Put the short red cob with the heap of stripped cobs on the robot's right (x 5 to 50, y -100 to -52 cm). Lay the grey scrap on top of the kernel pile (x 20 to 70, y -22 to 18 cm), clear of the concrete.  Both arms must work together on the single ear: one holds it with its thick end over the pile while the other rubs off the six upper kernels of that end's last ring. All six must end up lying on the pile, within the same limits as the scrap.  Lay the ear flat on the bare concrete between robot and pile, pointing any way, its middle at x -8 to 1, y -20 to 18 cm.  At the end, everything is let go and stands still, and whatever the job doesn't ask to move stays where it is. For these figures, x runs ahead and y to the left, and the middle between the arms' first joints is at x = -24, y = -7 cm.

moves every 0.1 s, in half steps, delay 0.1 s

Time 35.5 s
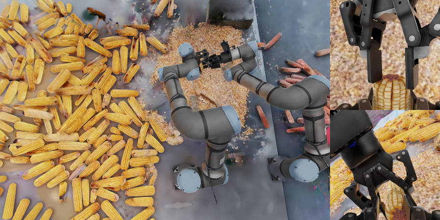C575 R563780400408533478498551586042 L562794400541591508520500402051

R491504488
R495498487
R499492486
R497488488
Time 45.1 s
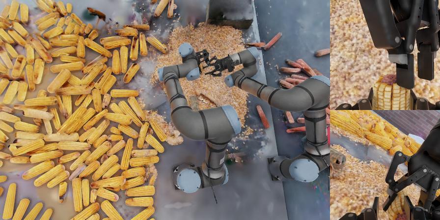C575 R565785392409535479462446575042 L562794400541591508520499402051

R506516488
R506512488
R504506489
R504502489
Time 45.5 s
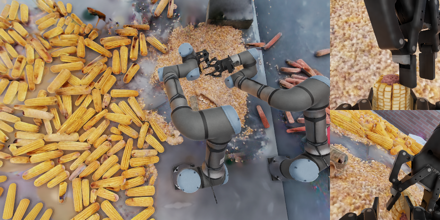C575 R565786391409535479462445575042 L562794400541591507520499402051

R504498489
R503498487
R511496493
R516488500
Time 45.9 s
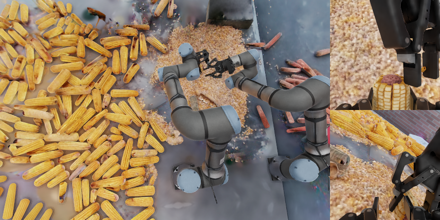C575 R566786390409535479462446575042 L562794400541591508520499402051

R523488509
R528488516
R524492515
R517496512
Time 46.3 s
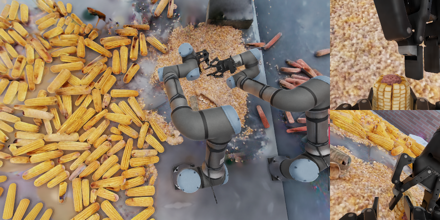C575 R568785390409535479462446575042 L562794400541591508520499402051

R510496508
R505496505
R501498504
hold
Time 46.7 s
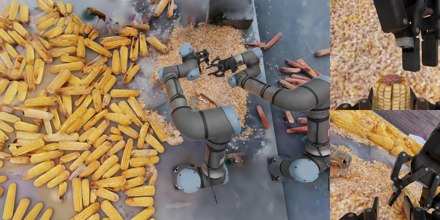C575 R570784391409535479462446575042 L562794400541591508520499402051

hold
hold
hold
hold
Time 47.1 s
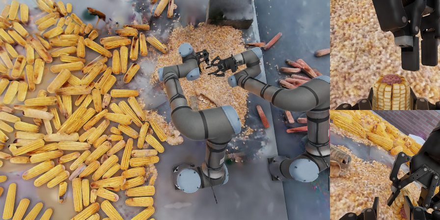C575 R570784392409535479462446575042 L562794400541591508520499402051

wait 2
R507498505491504496500
R512494509482508494500
R525482521463516490500 L500480500
R536470531446522488500 L500460500
R548458538430528483500 L504440483501500504490
R557452542418532482500 L508426465499502506490
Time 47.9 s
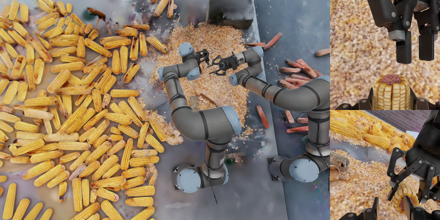C575 R572783394409535479464458583042 L562792400541591508520499402051

R582438551427528484500 L522432417500502510490
R604426558440524487500 L534444373499504513490
R626414559459516491500 L545464332497504513490
R643406557476510495500 L554480305497506513490
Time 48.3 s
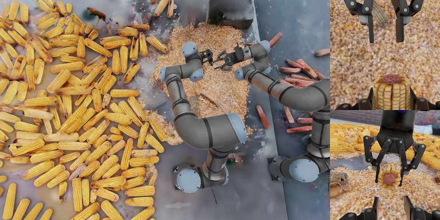C575 R581777400409535479473488596042 L564784392538592507519500402051

R639412550487504497500 L556492290497506515490
R629418542 L558498281497506515490
R602434532 L559502277497506515490
R580448525 L559504277497506515490
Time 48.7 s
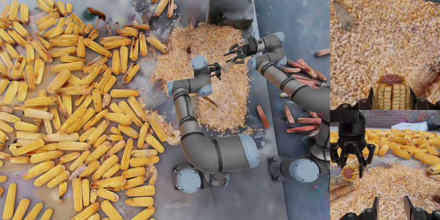C575 R598767406409535479476496597042 L571781368532594506516500401051

R551464515 L561504275497506515490
R531476509 L559504275497506515490
R515484505 L559504275497506515490
R509490502 L559506275497506515490
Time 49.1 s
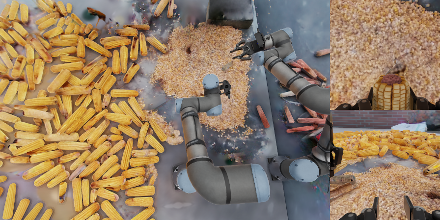C575 R605762409409535478476497597042 L579781341527596504514500401051

R504492501 L559506277497506515490
R502494500 L559506275497506515490
R500494500 L558512277498506517490
R500496500 L558516277498506517490
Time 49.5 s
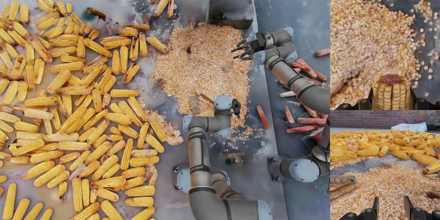C575 R606762409409535478476496597042 L586781314521598503511500401051

L550548300498506517490
L543576320498506517490
L531608366498506517490
L519628405499506515490
